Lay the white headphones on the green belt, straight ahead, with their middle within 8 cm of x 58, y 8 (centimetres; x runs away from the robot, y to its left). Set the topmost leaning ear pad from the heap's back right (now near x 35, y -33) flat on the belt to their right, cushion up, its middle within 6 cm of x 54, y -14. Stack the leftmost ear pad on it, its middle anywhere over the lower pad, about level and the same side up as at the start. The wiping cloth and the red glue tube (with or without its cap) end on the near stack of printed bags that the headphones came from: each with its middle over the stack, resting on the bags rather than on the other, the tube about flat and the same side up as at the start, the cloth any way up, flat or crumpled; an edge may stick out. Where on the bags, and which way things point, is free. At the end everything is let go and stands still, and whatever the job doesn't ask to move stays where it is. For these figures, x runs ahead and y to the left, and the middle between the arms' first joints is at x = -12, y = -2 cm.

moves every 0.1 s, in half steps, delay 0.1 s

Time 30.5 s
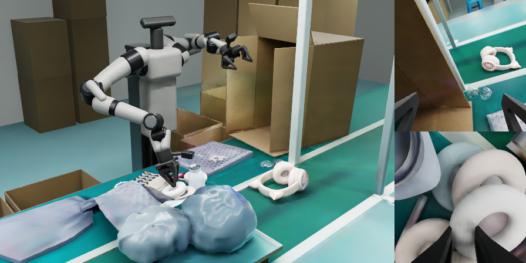C520 R480690628532592477480483404022e398610674 L554599748559536428419528448089e488594855

R495490503
R490476505
R489452506
R489434503
R493412502
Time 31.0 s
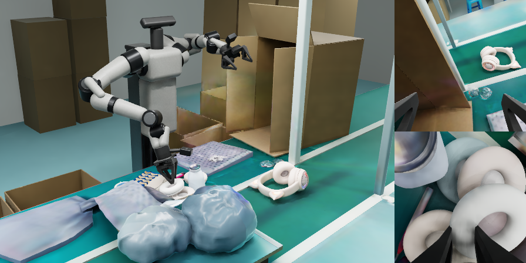C520 R478686630531593478480484403022e396606674 L554599748559536428419528448089e488594855

R496400499
R498394496
R499396499
R499434499
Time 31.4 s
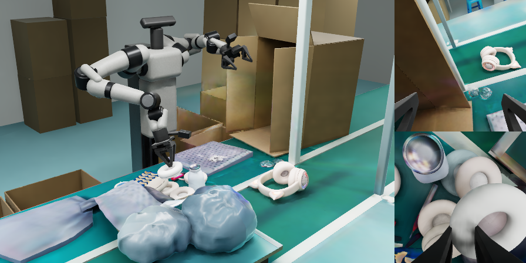C520 R476666631530593478480484403022e393595675 L554599748559536428419528448089e488594855

R500472497
hold
hold
R502500504
